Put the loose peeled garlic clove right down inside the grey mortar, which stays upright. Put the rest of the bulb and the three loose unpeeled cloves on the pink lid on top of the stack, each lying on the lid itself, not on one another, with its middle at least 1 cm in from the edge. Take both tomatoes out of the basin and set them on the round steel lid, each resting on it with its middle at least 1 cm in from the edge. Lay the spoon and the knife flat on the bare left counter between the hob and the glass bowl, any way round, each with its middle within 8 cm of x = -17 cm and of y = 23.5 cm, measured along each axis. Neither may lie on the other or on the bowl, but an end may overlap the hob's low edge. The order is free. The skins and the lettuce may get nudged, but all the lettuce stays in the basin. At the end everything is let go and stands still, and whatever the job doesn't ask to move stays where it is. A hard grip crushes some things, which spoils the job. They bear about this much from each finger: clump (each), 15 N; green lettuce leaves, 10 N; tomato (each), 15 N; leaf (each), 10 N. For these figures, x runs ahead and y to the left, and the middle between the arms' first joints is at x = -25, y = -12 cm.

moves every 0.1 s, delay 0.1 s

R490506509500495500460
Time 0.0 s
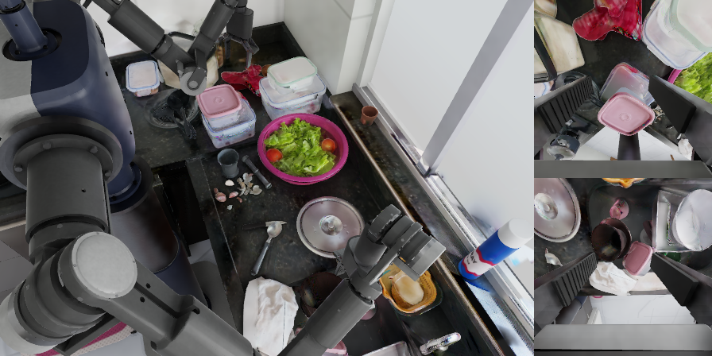C555 R547714321501600500532500405074e507677270 L476704516491600498587507450074e444680482

R478513516500490500460 L500501498
R465520526501485500469 L500501498
R457525533501481500488 L501500498
R452528536501479500500e504488484 L501500498
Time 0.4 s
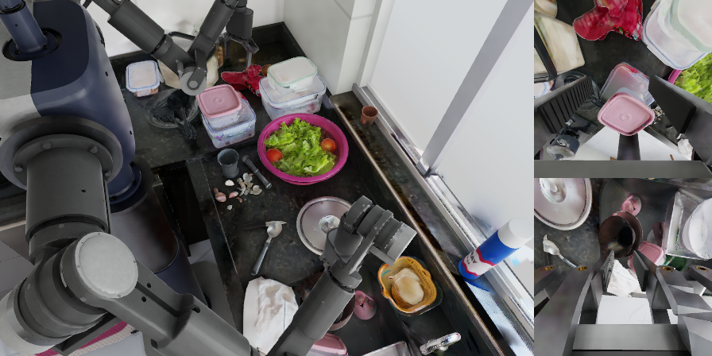C555 R538720330503600501548500412029e505679271 L476704516491600498587507450074e443680482

R450529537501478501500e523461472 L500501498
R453529526497477500500e524464490
R455527531499478498500
R453527534500477499500
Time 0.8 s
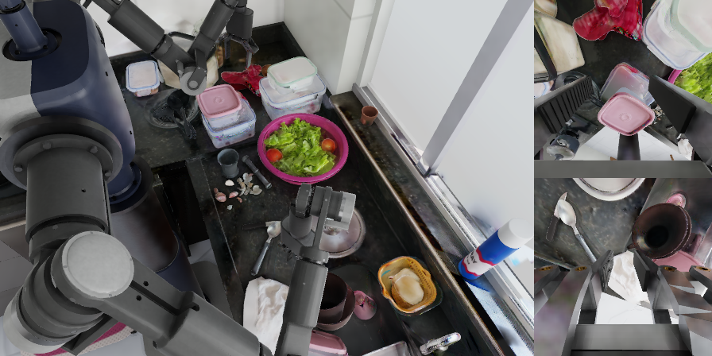C555 R517732347503600504573501432030e510672268 L476704516491600498587507450074e443680482

R453526535500478500500e496515534
R459532533502482499500
R465537527504485499500
R478533512504493499500
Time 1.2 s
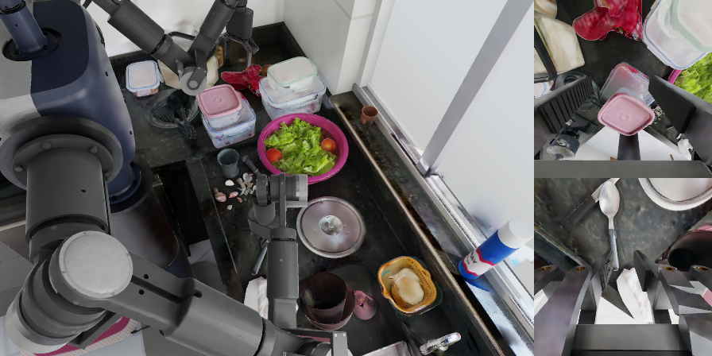C555 R501744362505600508591499458030e509675277 L476704516491600498587507450074e443680482

R491528500503499500500
R497516497e500497491
R498505495e505494497
R501501496
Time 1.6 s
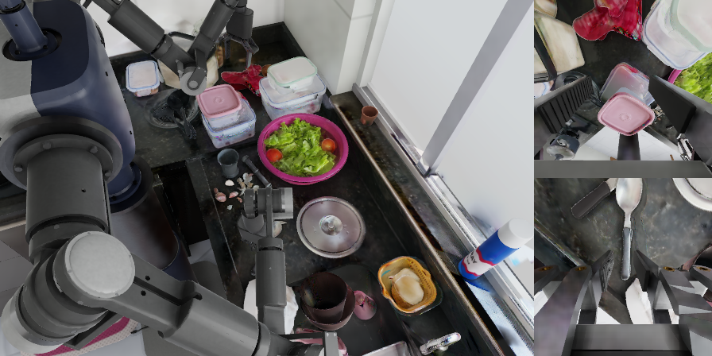C555 R495753364505599512592500462030e506678275 L476704516491600498587507450074e443680482

R500501498
R500501498
R500501498
hold
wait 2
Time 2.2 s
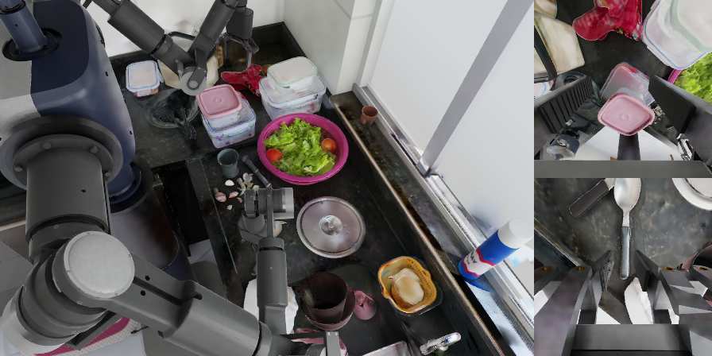C555 R496753364505599512592500462030e506678275 L476704516491600498587507450074e444680482

hold
R502509500
R503517500
R502518500500501500500
R500517500
R499514500e504496502
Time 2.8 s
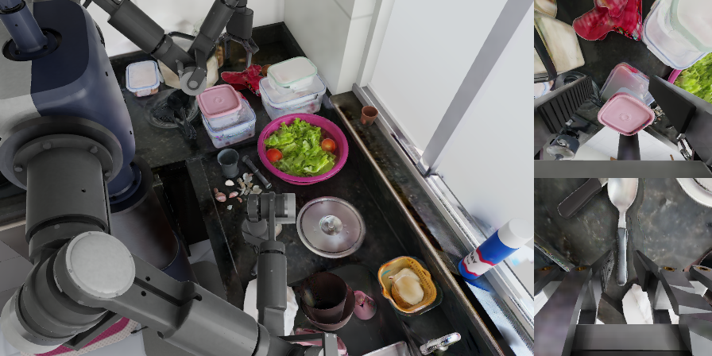C555 R498758365506599512592500461030e505679274 L476704516491600498587507450074e444680482

R499511500e506494503
R502505499
hold
hold
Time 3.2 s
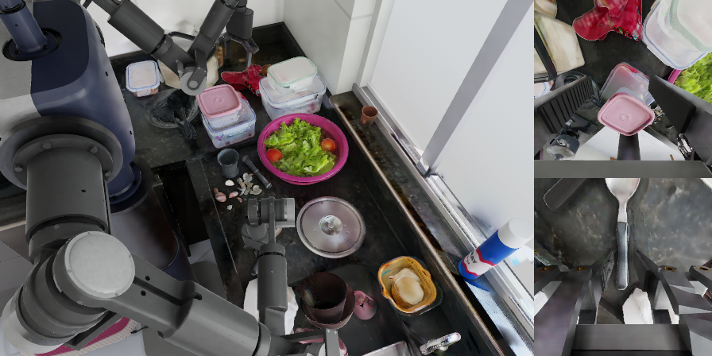C555 R497763364505599512592500460030e506678274 L476704516491600498587507450074e443680482

hold
R500501501
R500502501
R499502501
R500502500e505495504
Re507493504
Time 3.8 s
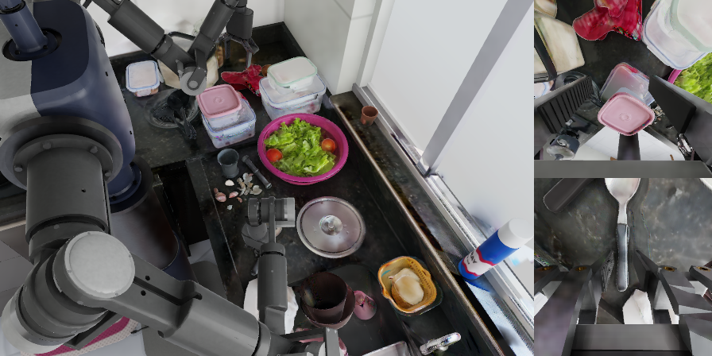C555 R497764364505599512592500460030e506678274 L476704516491600498587507450074e443680482

R502501500
R501502500
R500502500
R500502500e505495504
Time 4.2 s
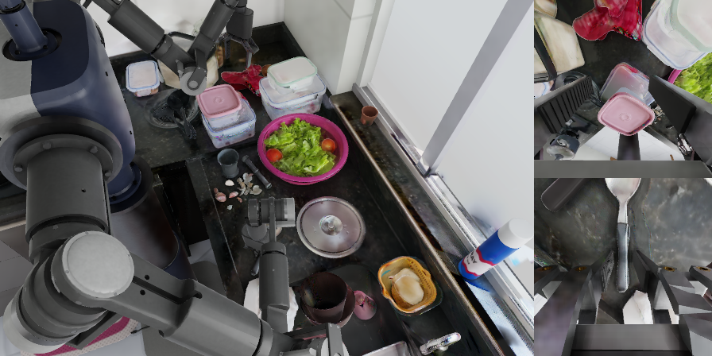C555 R497764364505599512592500460030e508676275 L476704516491600498587507450074e443680482

R500503500e506493504
hold
R500501500
R500502500
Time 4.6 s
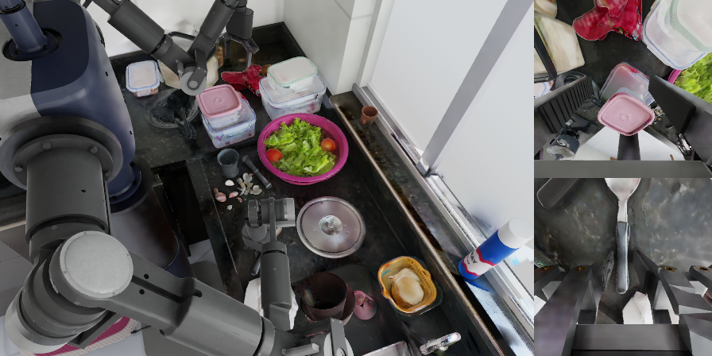C555 R497765364505599512592500461030e509674275 L476704516491600498587507450074e443680482

hold
R500502500e505494505
R500502500e506493505
R500500500
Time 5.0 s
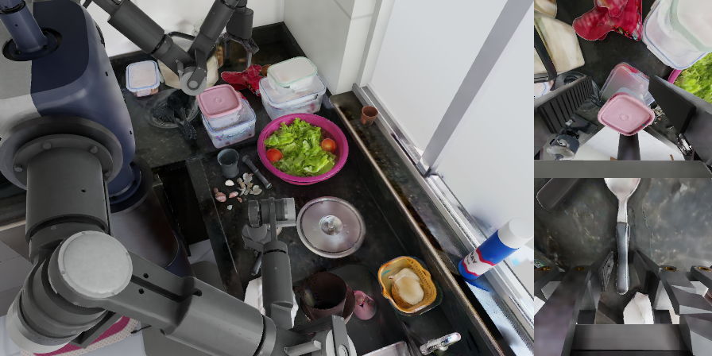C555 R497765365505599512592500460031e510673275 L476704516491600498587507450074e443680482

R500500500
R501499500
R500498499
hold
R500500500500500500477
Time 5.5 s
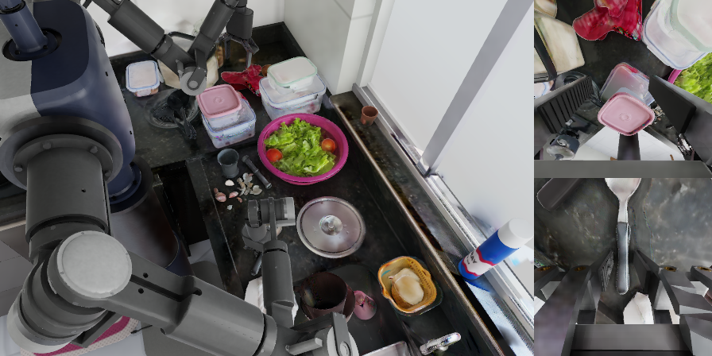C555 R497765365505599512592500460031e511673276 L476704516491600498587507450074e443680482

R500499501500500500476
R500499500500500500486
R500500500500500500490
R500500500500500500490
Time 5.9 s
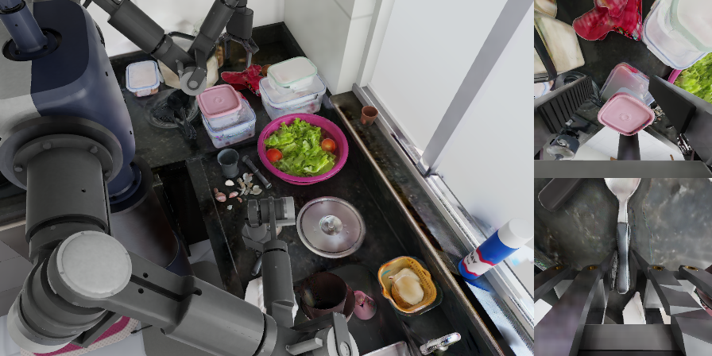C555 R497765365505599512592500461018e511672276 L476704516491600498587507450074e443680482

R500499500500500500490
R500485500500500500504
R500472501
R497458514501498500500
R491449525501496500500
R482462544501492499500
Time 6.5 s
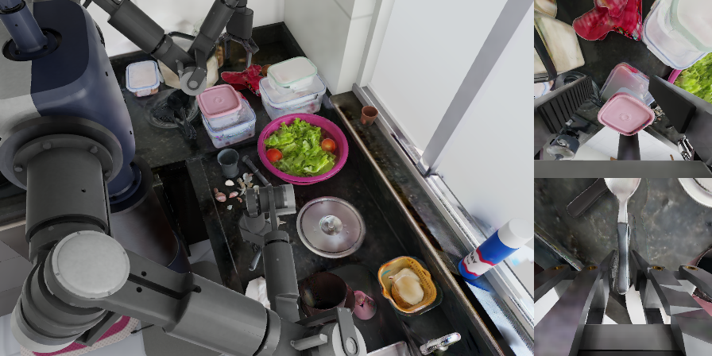C555 R495752366504599511592501462018e514669280 L476704516491600498587507450074e443680482

R476477558501489499500e504494564
R470484563502488500500e498495568
R470485563502488499500
R466487561502488500500
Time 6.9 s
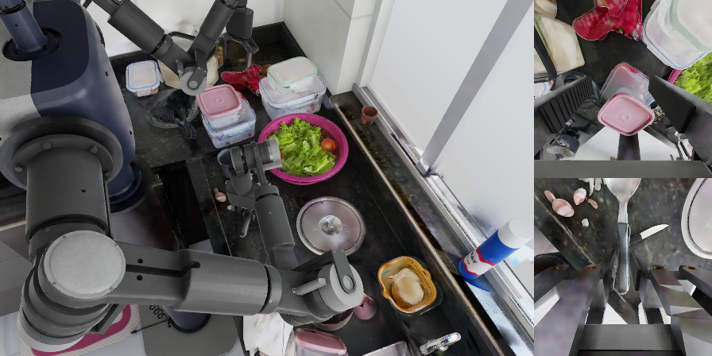C555 R485742389503599513597500476018e515666304 L476704516491600498587507450074e443680482

R463488560503487500500
R457490556506486501500
R452492551508486502500
R446495544510486502500
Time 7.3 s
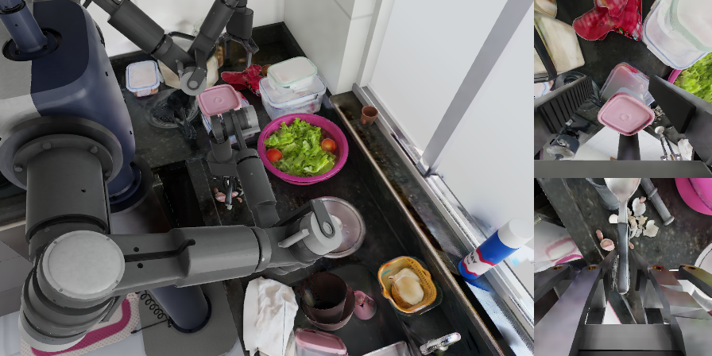C555 R470738413500598520600501495018e508666325 L476704516491600498587507450074e443680482

R443498539511485503500e476518517
R440500535512484504500e475522510
R438501532514485505500
R439501530514485504500
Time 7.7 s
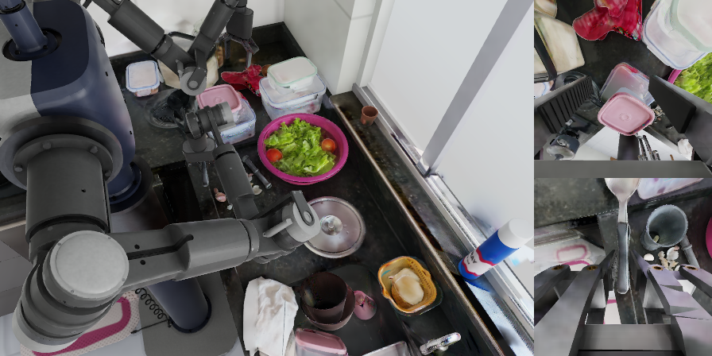C555 R447737430490593536598504518018e499672333 L476704516491600498587507450074e443680482

R439502529513485504500
R438501531513485505500
R440501530513485504500e468522506
R442504530512486504500e464523506
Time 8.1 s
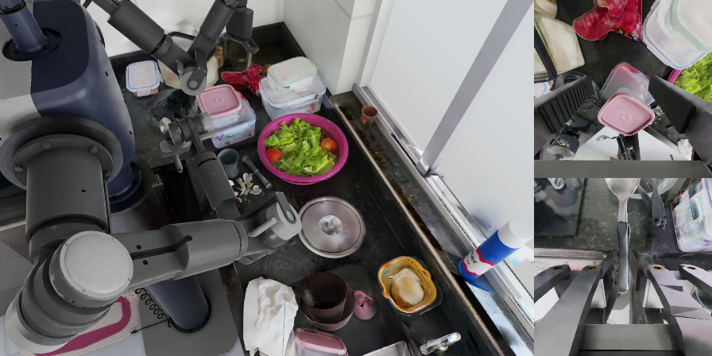C555 R422737444474582551591502542018e489679335 L476704516491600498587507450074e443680482

R442507530511487505500
R456519527507492503500
R470530524503496502500
R481531515e467515503
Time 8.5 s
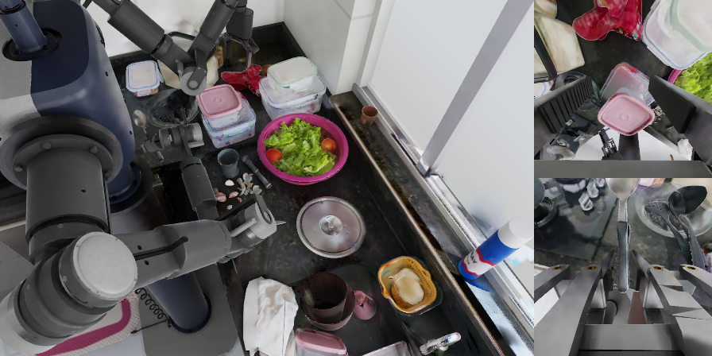C555 R402743457462573557583499556018e476686338 L476704516491600498587507450074e443680482

R489529509e463520495
R493523504
R496517500
R499510498
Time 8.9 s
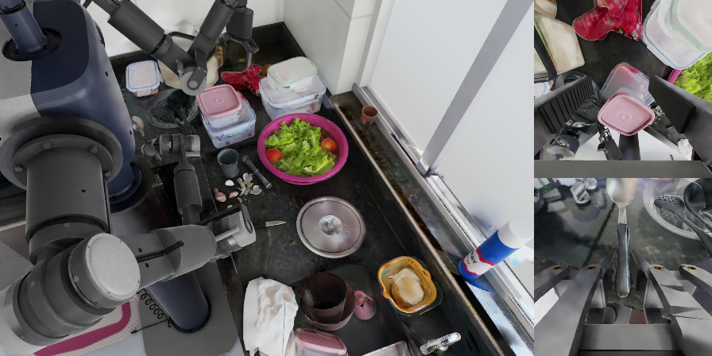C555 R398752462461572558582499557019e464691339 L476704516491600498587507450074e443680482

R500505497
R500502498
hold
hold
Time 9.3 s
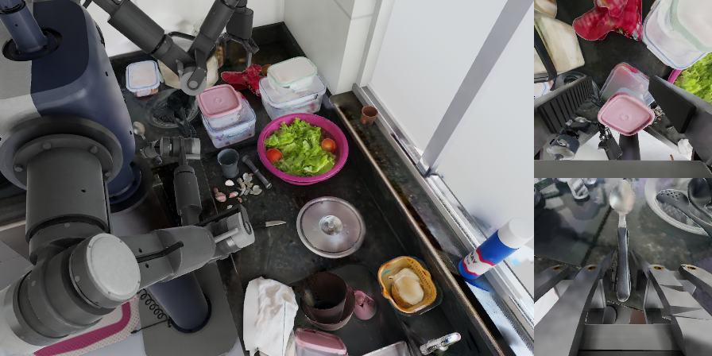C555 R398754462461572558582499557018e464692338 L476704516491600498587507450074e443680482

R501501499500500500516
R500501499500500500516
R500501499500500500513
hold
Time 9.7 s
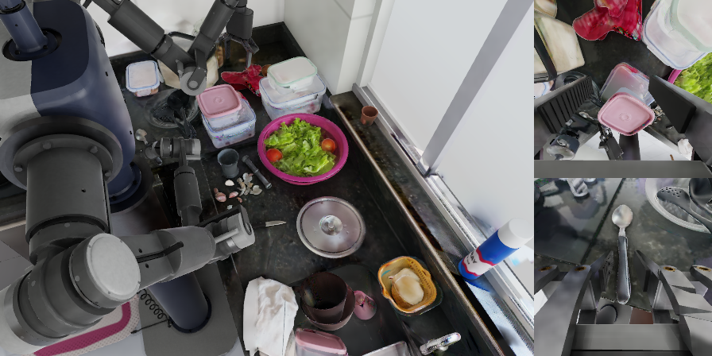C555 R398755461461572557582499557031e464692338 L476704516491600498587507450074e443680482

hold
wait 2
R504489494
R508477489
R521466481500503499500
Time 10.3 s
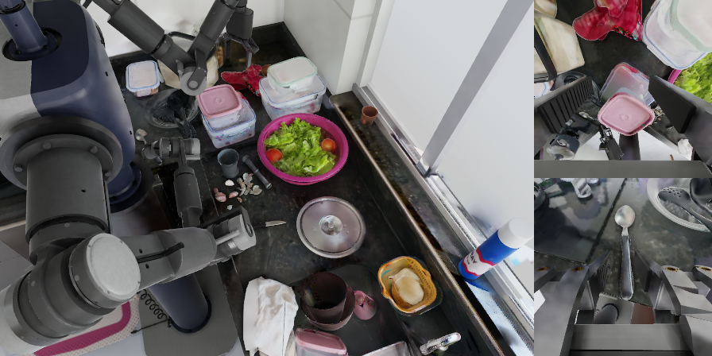C555 R398752459460572557582500557033e466692336 L476704516491600498587507450074e443680482

R533462473498507499500e522504477
R546475470497513499500e518508470
R554489470496519499500
R557494468495521498500
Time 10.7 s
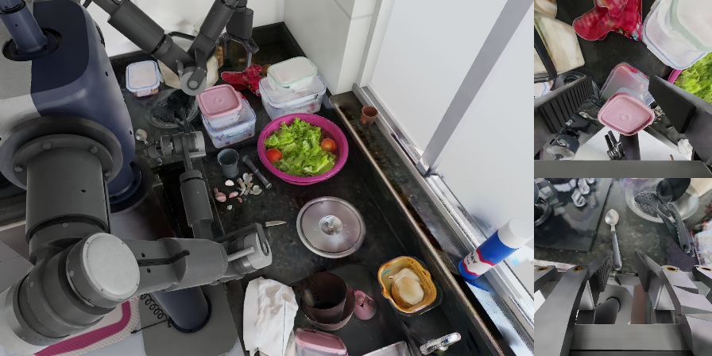C555 R413740448470575559590502543033e474694327 L476704516491600498587507450074e443680482

R557495468494521499500
R557498468494521499500
R558497469494521499500
R556496468494521499500
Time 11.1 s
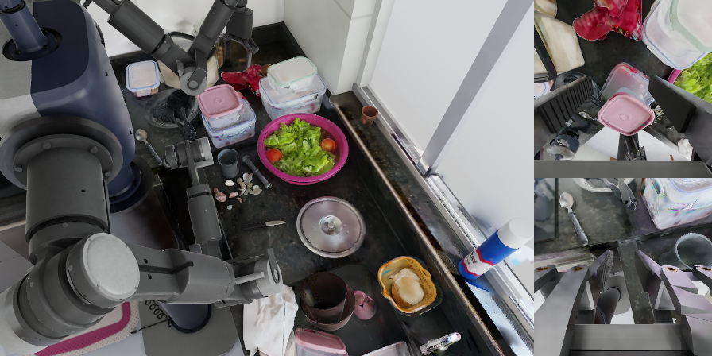C555 R438739434491581558599503511033e479696316 L476704516491600498587507450074e443680482

R557497468494522499500
R556498467494526500500e512497487
R555499465494529500500e523488493
R547502465495533500500
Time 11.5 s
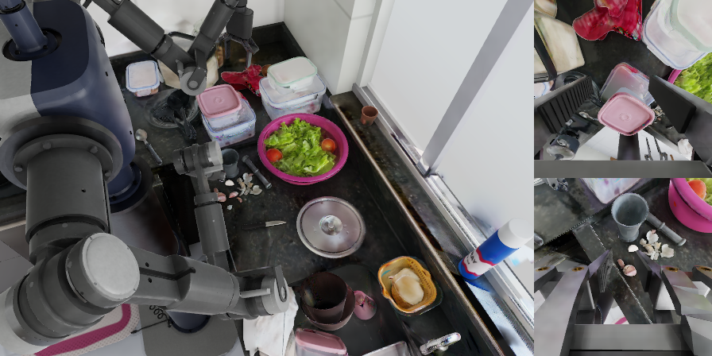C555 R462738419511587549596503472033e483695310 L476704516491600498587507450074e443680482

R541504465496537500500
R530506468497536500500e498499508
R523507471498537501500
R514510472498537502500
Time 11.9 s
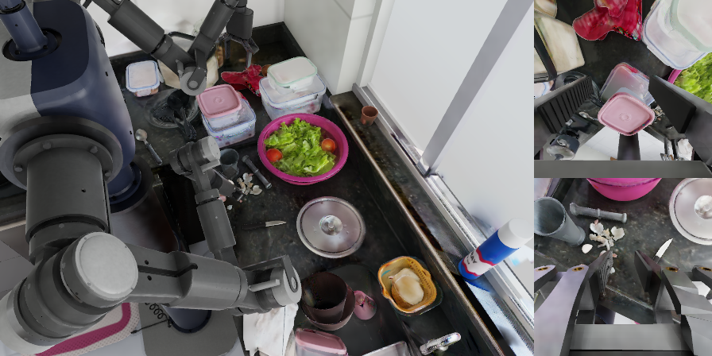C555 R480740404534589531566501425033e487692312 L476704516491600498587507450074e443680482

R510512472498537502500
R508520477500533500500
R506528481500528499500e484507502
R502527488500515498500e494503499
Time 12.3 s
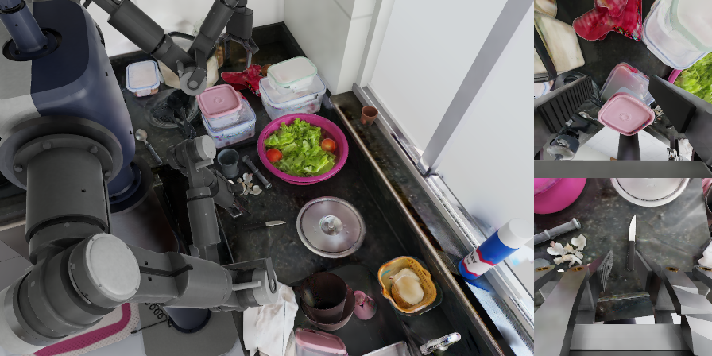C555 R485747393544589508517501401033e476698315 L476704516491600498587507450074e443680482

R501522497500503496500
R500512498
R499503498
hold
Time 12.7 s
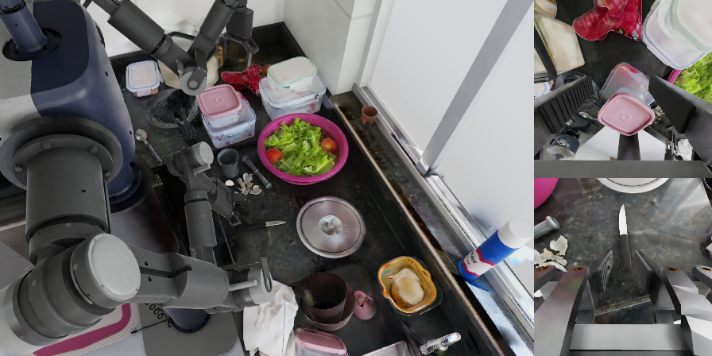C555 R486754391548588504509500400033e474699314 L476704516491600498587507450074e443680482

hold
R503509499500497500500
R507517498500495500500
R509518496500496500500
R509517497
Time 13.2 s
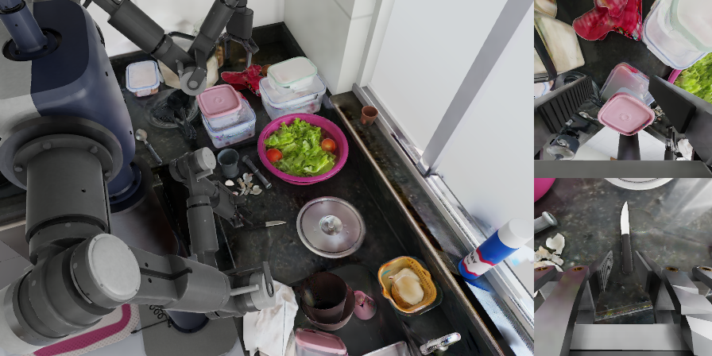C555 R488758391548588507513501401033e475699311 L476704516491600498587507450074e443680482

R507514498
R505511499e507497499
R503506500499499500475e507496501
R503500500499499499475
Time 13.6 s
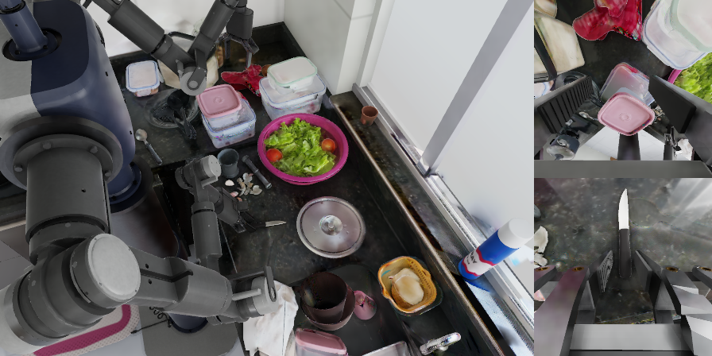C555 R489764391547588507515501401028e477699309 L476704516491600498587507450074e443680482

R501499500500500500485
R500500500500500500493
R500500500500500500493
R499500500500500500493
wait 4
R500487500500500500504
R500474500
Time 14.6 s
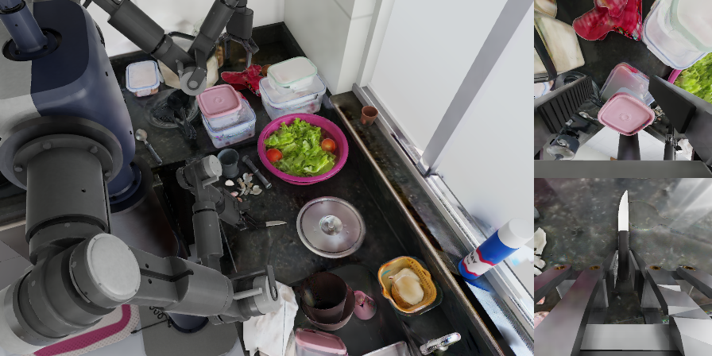C555 R490763390547588507515500401015e478698309 L476704516491600498587507450074e443680482

R495460510501490500500
R491450518501480500500
R487459526501471499500
R483473532501465499500e537474503
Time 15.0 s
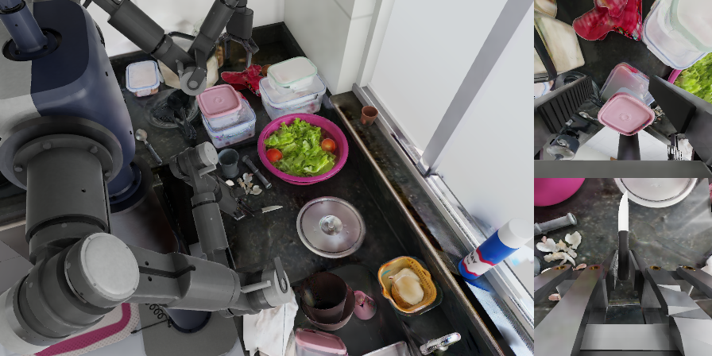C555 R486747395544588517536500407015e485694312 L476704516491600498587507450074e443680482

R481482532501463500500e539471500
R482484531501462499504
R477488532502464499500
R470490536502464499500
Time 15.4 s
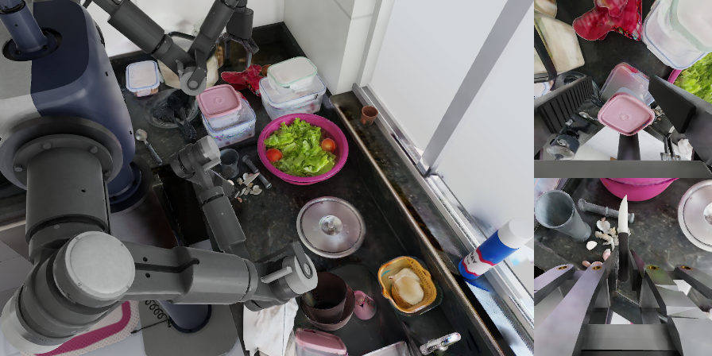C555 R475740409527588540581501442013e498683313 L476704516491600498587507450074e443680482

R462493537503465499500e517477513
R457495538504468500500e511480518
R453497537505472500500
R451499537506475500500
